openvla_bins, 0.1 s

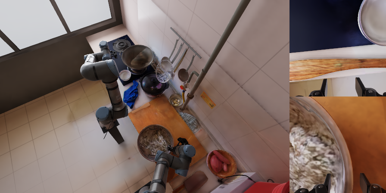R 220 452 1238, -23 34 91, 84 55 0, 50. L -368 -320 1601, 0 47 88, 44 79 -43, 49. Camera 1419, 0 -47 -88

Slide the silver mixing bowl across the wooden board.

128 128 129 128 128 128 145 128 128 128 128 128 128 143
